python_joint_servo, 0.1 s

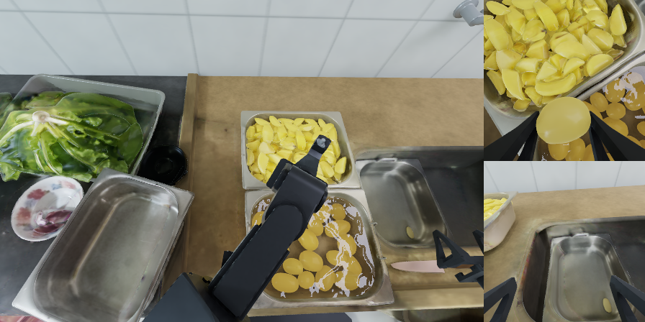R joints 1 5 -2 -113 -6 -1 44, 443 -238 139, 93 -2 -37, -3 -100 -2, 99. L joints 59 -32 -60 82 60 7 -70, 574 145 178, 41 -24 -88, -56 -83 -3, 51. Camera 404 293 646, 43 -5 -90, -4 -100 4
right.servo_j([0.019, 0.079, -0.042, -1.974, -0.099, -0.013, 0.761])
right.gripper.move(0.099)
left.servo_j([1.031, -0.561, -1.049, 1.432, 1.043, 0.127, -1.215])
left.gripper.move(0.051)

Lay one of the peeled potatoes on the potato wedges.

right.servo_j([0.024, 0.077, -0.040, -1.973, -0.097, -0.014, 0.755])
left.servo_j([1.054, -0.486, -1.051, 1.298, 1.016, 0.179, -1.162])
left.gripper.move(0.045)
